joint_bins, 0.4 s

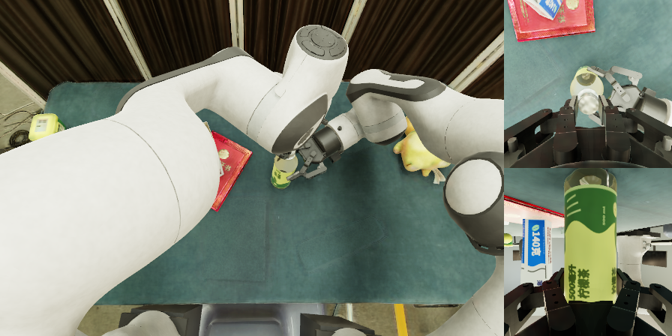R joints -24 48 24 -104 40 90 -11, 460 -61 112, -55 81 -19, -83 -56 1, 55. L joints -22 5 -12 -122 2 127 -139, 460 -58 237, 0 0 -100, 85 -52 0, 26. Camera 161 11 864, 36 2 -93, 8 -100 1

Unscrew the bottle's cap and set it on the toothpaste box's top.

128 128 128 128 128 128 128 45 128 121 129 135 126 115 130 0
